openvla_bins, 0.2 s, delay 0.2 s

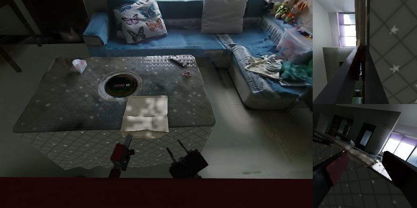R 84 199 705, -54 -77 32, 80 -60 -8, 59. L -139 174 771, 25 -77 59, -1 61 79, 3. Base. Head 0 52. Camera 722, 0 -62 -78

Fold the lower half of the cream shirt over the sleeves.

151 117 131 96 77 139 166 129 121 122 128 130 131 0 128 128 128 128 128
